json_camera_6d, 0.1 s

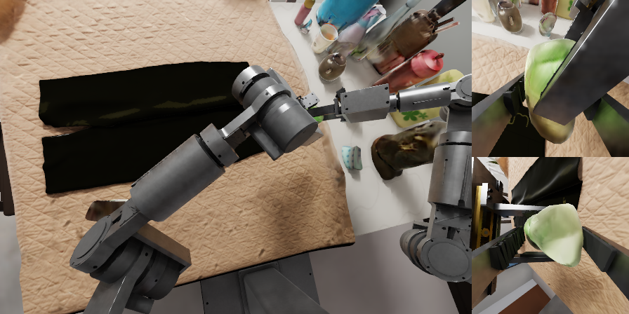R 192 -106 556, -84 7 54, 54 -1 84, 69. L 182 -105 562, 54 0 84, 45 84 -29, 48. Camera 646, 19 -21 -96
{"right": {"position": [0.192, -0.106, 0.556], "rotation": [-0.061, -0.998, 0.028, 0.536, -0.009, 0.844], "gripper": 0.069}, "left": {"position": [0.182, -0.105, 0.562], "rotation": [0.710, -0.537, -0.455, 0.455, 0.844, -0.285], "gripper": 0.048}}

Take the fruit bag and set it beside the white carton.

{"right": {"position": [0.192, -0.106, 0.555], "rotation": [-0.060, -0.998, 0.028, 0.534, -0.008, 0.846], "gripper": 0.076}, "left": {"position": [0.182, -0.105, 0.562], "rotation": [0.710, -0.537, -0.455, 0.455, 0.844, -0.285], "gripper": 0.041}}
